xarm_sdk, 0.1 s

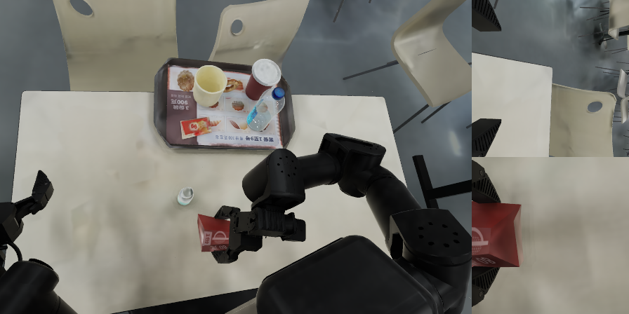R 179 -23 50, 11 23 -97, -88 47 1, 80. L 482 349 119, 79 -21 -58, -25 -97 1, 108. Camera 203 137 859, 17 -34 -92, -40 -88 25
right.set_servo_cartesian([179.2, -23.2, 49.8, 179.2, 14.6, -118.4])
right.set_gripper_position(629)
left.set_servo_cartesian([482.3, 348.6, 119.0, 179.0, -54.5, -13.8])
left.set_gripper_position(850)

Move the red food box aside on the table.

right.set_servo_cartesian([176.4, 32.0, 41.7, 179.8, 14.8, -108.3])
right.set_gripper_position(570)
